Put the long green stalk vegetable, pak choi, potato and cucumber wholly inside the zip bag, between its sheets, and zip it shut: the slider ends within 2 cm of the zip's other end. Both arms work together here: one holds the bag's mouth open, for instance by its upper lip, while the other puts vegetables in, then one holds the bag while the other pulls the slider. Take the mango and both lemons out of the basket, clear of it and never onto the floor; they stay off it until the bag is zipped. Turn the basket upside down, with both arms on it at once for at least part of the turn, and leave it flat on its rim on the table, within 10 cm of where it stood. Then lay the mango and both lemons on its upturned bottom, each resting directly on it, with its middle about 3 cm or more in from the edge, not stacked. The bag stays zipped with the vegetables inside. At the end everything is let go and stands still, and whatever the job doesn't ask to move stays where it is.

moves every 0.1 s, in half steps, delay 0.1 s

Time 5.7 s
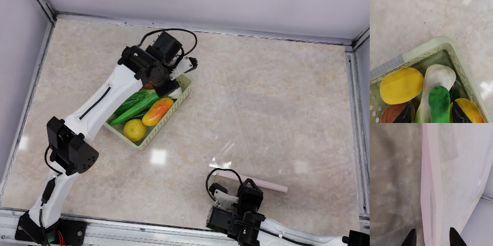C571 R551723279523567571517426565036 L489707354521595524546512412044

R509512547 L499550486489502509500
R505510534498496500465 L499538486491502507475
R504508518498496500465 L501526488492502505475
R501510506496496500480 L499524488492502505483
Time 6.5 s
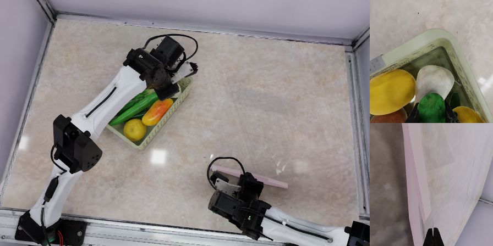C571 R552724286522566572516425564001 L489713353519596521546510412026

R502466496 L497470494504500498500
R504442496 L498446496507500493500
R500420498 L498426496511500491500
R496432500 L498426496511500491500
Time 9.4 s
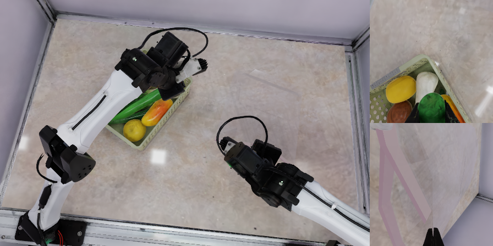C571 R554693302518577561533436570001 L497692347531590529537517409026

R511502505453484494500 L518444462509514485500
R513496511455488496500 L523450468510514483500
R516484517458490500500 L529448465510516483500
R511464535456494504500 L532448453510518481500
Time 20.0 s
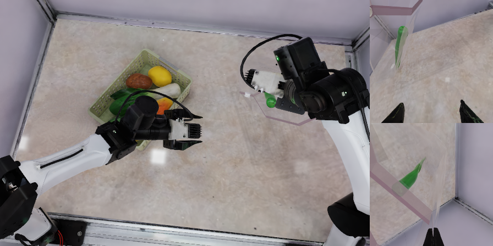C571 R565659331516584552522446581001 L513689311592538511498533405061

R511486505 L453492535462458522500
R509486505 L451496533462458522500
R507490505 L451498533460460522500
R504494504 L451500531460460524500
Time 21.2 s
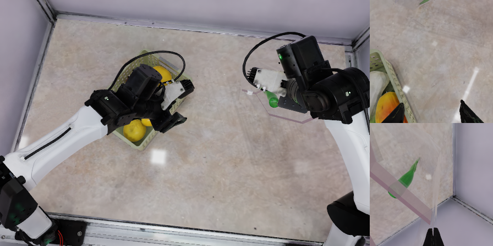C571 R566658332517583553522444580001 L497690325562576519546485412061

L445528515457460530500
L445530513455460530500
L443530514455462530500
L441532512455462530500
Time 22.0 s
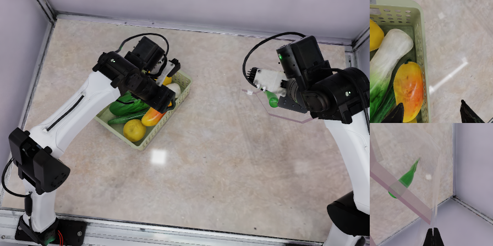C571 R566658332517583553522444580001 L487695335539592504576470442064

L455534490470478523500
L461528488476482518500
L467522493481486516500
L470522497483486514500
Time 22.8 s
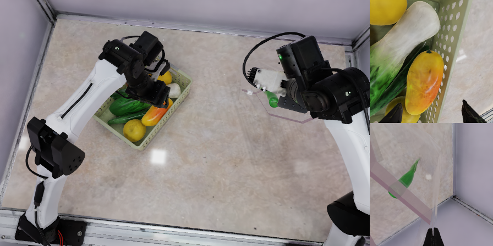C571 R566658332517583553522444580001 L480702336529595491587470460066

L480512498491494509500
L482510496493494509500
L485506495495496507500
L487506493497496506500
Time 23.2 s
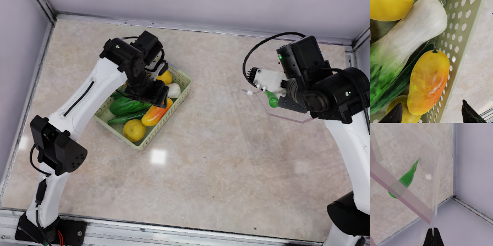C571 R566658332517583553522444580001 L479703336527596489588471462066

L487506495497498506500
L487506495497498506500
L489506495
L492506499
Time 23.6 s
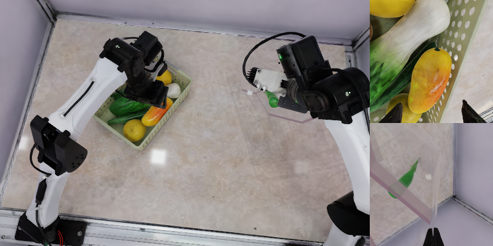C571 R566658332517583553522444580001 L478703336526596489589472463066

L496504500
hold
hold
hold
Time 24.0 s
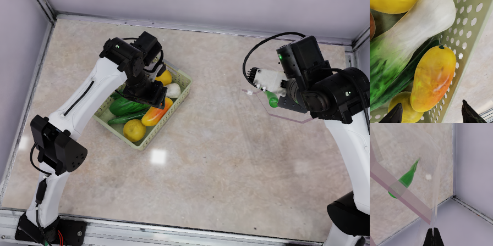C571 R566658332517583553522444580001 L477704335524596488589473464066

hold
L502496500
L502496502
hold
L502496500
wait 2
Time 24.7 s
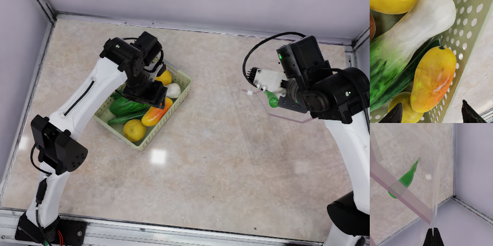C571 R566658332517583553522444580001 L478704335524596488589473464066

hold
L508522499500506500500
L514542501500510500500
L514544501500510500500
L514552501500508500500
L516552498502508498500
L518550498502508498500
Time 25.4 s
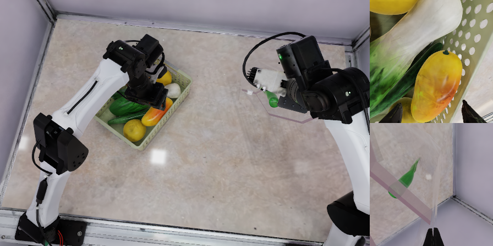C571 R566658332517583553522444580001 L478709336524596487589473464066

L518534498504508498500
L520520500506506495500
L516520498506506495500
L514524495504506498500
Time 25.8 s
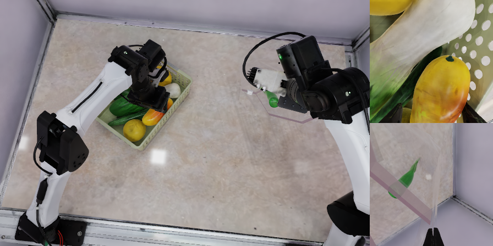C571 R566658332517583553522444580001 L479714336523596486589473463066

L514520495504506498500
L516514494504506498500
L515516492504506498500
L513516491
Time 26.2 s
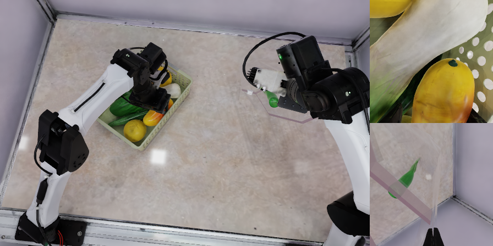C571 R566658332517583553522444580001 L479717336524596487589473463066

L513514491502504498495
L513512491502504500495
L511512489500504500492
L507514491500504502492
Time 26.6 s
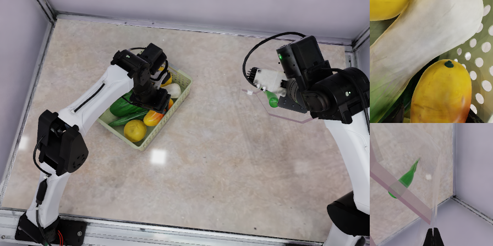C571 R566658332517583553522444580001 L480717336525596487588472462061

L507514491500504502492
L503512492500504502492
L501512494500504502492
L501512494500502502495
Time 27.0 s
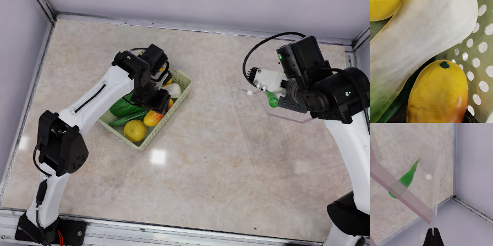C571 R566658332517583553522444580001 L481717336525596488588472462054

L501510494498502502495
L501510494498502502506
L501510494
L501510494
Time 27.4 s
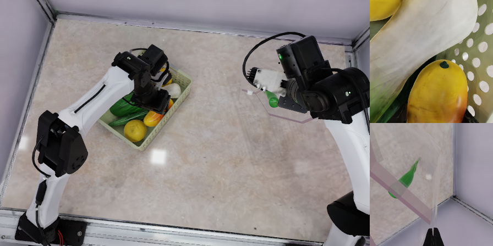C571 R566658332517583553522444580001 L481717336525596488588472461054

L501510494
L501510494
L501510494
L501510494
L501510494
L501510494
L501510494
L501510494
L501510494
L501510494
L494464499504502498500
L486418503509502493500
L478380506513502491500
L471344511517502488500
L475352514517502486500
L456364520519502488500
L430390523518504494500
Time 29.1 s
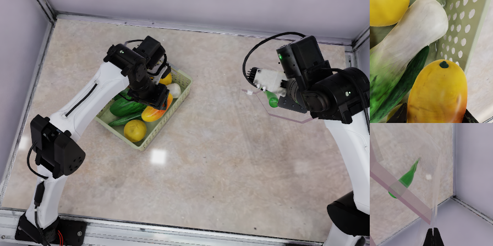C571 R566658332517583553522444580001 L480705336528596493586472458054

L411418531518504500500
L401430540522506502500
L401438540522508504500
L401446536521510506500
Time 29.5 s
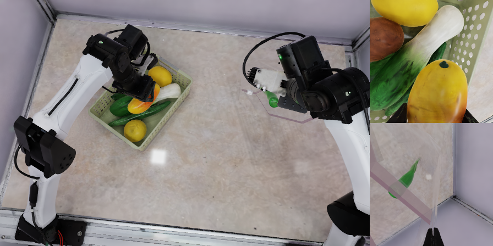C571 R566658332517583553522444580001 L471700340526596496586475457054

L403456539521512508500
L403462535519512510500
L401462534519512510500
L401456536519512512500
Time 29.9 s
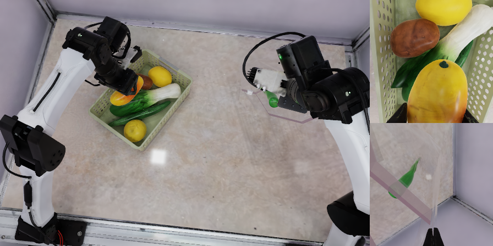C571 R566658332517583553522444580001 L456699347520598502586483452054

L401454536519512512500
L401452538519512512500
L401452538519510512500
L401450540519510512500
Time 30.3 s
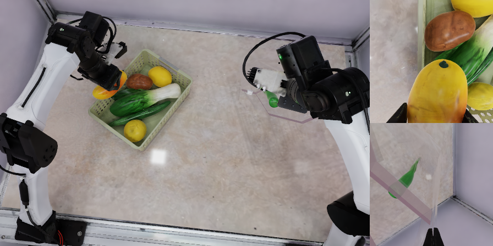C571 R566658332517583553522444580001 L443699352514599505585491447054

L402452542521510512500
L402454542521510514500
L407474539515510515500
L411490539511510513500
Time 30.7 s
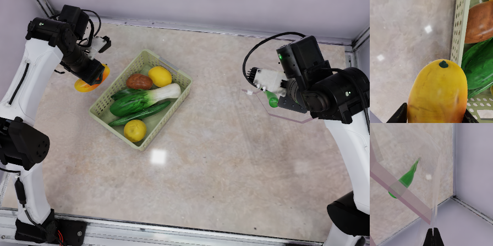C571 R566658332517583553522444580001 L429698356507599509583499444054

L435516534505510510500
L453544529499508508500
L472566523494506505500
L481576516490504503500
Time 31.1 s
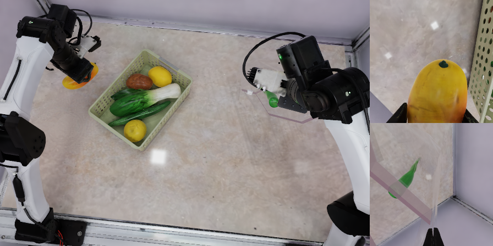C571 R566658332517583553522444580001 L420703360502600508581504441054

L485576511490502501500
L489572511490500501500
L491560511492500501500
L489548511494498501500
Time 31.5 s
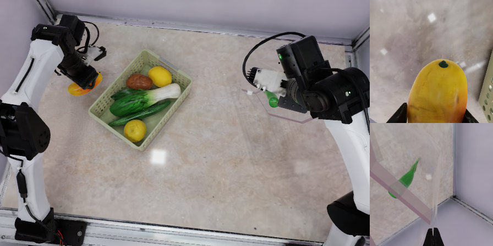C571 R566658332517583553522444580001 L420716360500600500580500440054

L489540511
L489532509
L489518509504498498522
L489508509506498497522
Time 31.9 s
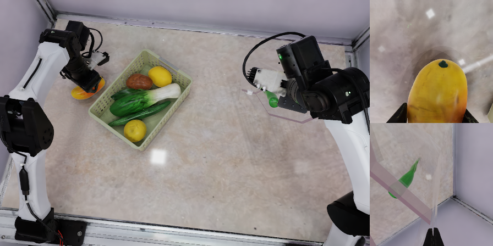C571 R566658332517583553522444580001 L420723360499600497580499440056

L489462509510498497516
L489404513516498496500
L491360515522500496500
L493324515526500496500
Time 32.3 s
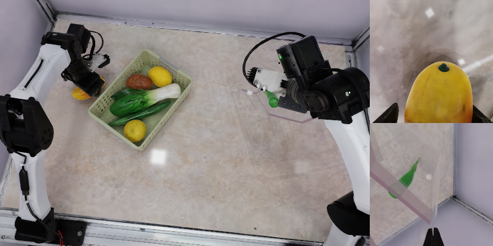C571 R566658332517583553522444580001 L420724359499600497580499440075

L493346509522500496500
L512368499520508496500
L531400487516518496500
L557426482512528499495
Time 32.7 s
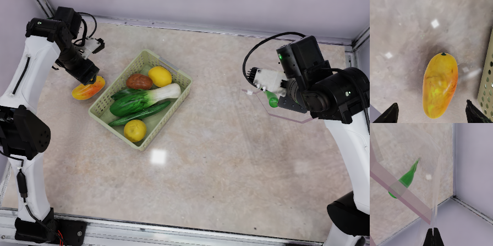C571 R566658332517583553522444580001 L421708362501600507579504439075

L577432487512534499495
L584436492514538497494
L580440496516538496500
L574454497514536497495
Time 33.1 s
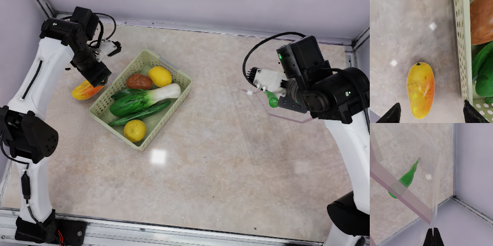C571 R566658332517583553522444580001 L434704360502600510568506427069

L574462495512536497500
L576464499514536497495
L578468500512538497500
L578480500512536497495
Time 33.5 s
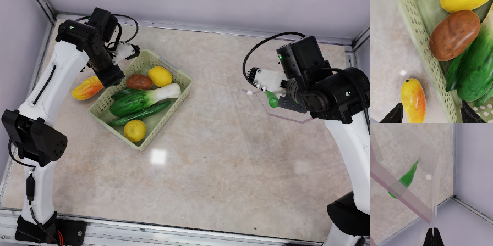C571 R566658332517583553522444580001 L446701359505599514553509416064

L579484502514534497500
L576490499514528495500
L581488504517524492500
L581496508515516491500
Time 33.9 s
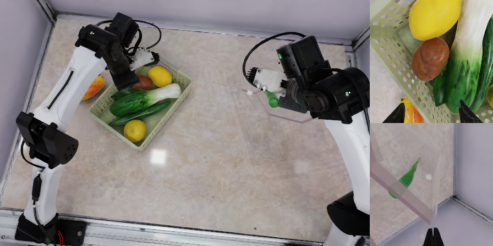C571 R566658332517583553522444580001 L459701357508598516538512408060

L581504508513510491500
L575510511511504489500
L568504516511500487500
L558492519515496485500
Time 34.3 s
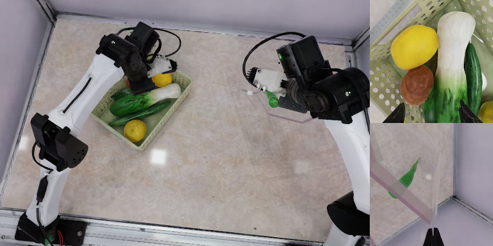C571 R566658332517583553522444580001 L472705355510598518530514406060

L538480522513494487500
L532478521513494487500
L526482518509494489500
L528484517509494489500
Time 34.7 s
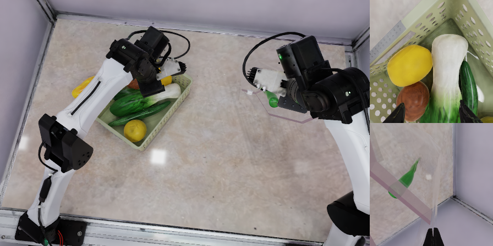C571 R566658332517583553522444580001 L478706355513597521530516406060

L528486515509494489500
L526486516509494489500
L524482516509494489500
L521484514507494489500
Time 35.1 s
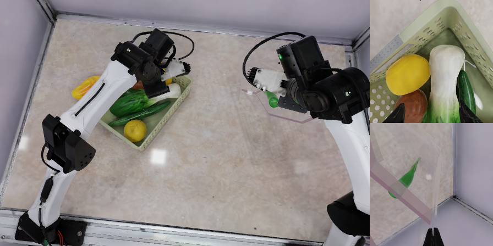C571 R566658332517583553522444580001 L482707355515596522530517406060

L517488512505496491500
L513488513505496491500
L507488513505496493500
L505486514505496493500
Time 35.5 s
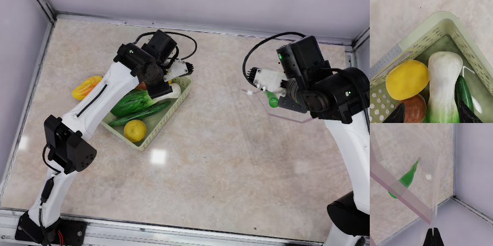C571 R566658332517583553522444580001 L484707355517596524531518407060

L503486512503496494500
L503484512503496494500
L501484512503496494500
L501484510503496494500
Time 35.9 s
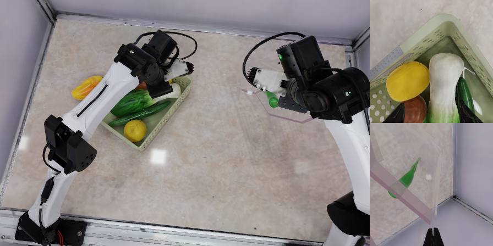C571 R566658332517583553522444580001 L484707355517596524531518407060

L503486510503498494500
L503486508
L502488504
L502488502
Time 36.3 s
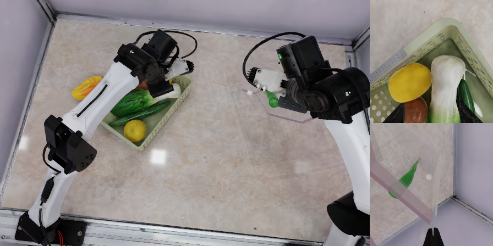C571 R566658332517583553522444580001 L485707356518595525533519407060

L502492500
L500494498
L500494500
L498494498
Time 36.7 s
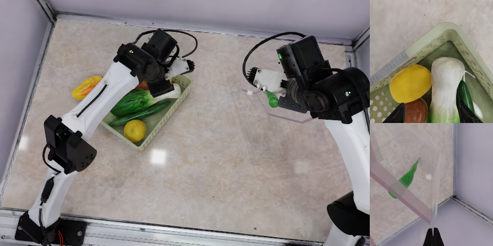C571 R566658332517583553522444580001 L485706356519595526532518407060

L498496500
L498496500
L496496500
L498496500
L498496498
L498496498
L498496498
L500496498
L497506494502504498500
L495516488501508494500
L492526485492512499495
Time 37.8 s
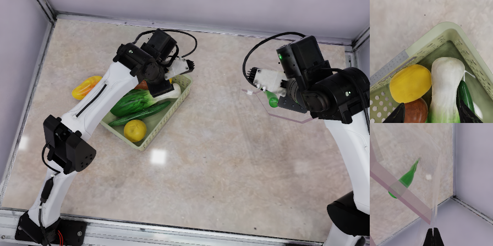C571 R566658332517583553522444580001 L485707355519595525532518407060

L497528492484516504495
L502540500482516506500
L497570488477516510500
L487604471471514517500
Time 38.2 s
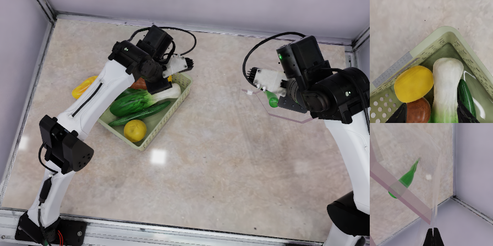C571 R566658332517583553522444580001 L485704357524594524529517406055

L489604471473510517500
L494592478479508512500
L494580482483506510500
L499572486487504509500
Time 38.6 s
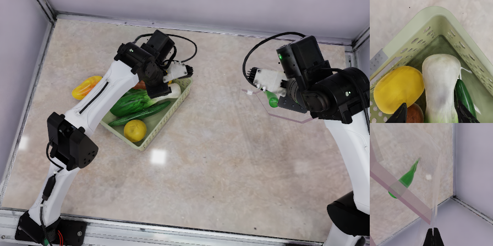C571 R566658332517583553522444580001 L484712355521596517525511404055

L501572488487504509500
L505570491489504507500
L507572491489504507500
L510566495490504505500
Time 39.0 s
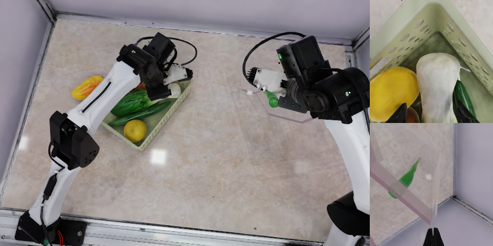C571 R566658332517583553522444580001 L484716354519597514525509403055

L508560495492502505500
L506556495492502505460
L502552496493502507460
L499554494493502507460
